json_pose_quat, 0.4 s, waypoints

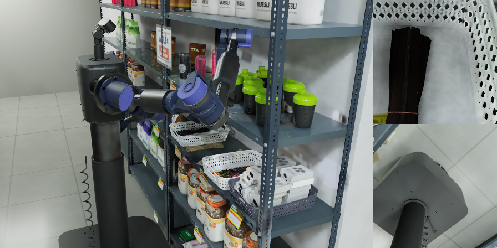R 281 -543 427, -2 2 -100, -70 -72 -1, 90. L 579 233 126, 82 3 -57, 3 -100 -1, 90. Camera -294 -1656 876, 35 87 -34, 93 -37 0
{"right": {"position": [0.281, -0.543, 0.427], "rotation": [0.008, -0.926, 0.376, 0.012], "gripper": 0.090}, "left": {"position": [0.579, 0.233, 0.126], "rotation": [0.011, -0.885, -0.013, -0.465], "gripper": 0.090}}

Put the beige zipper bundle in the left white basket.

{"right": {"position": [0.281, -0.543, 0.428]}, "left": {"position": [0.531, 0.105, 0.100], "rotation": [0.013, -0.935, 0.023, -0.354]}}
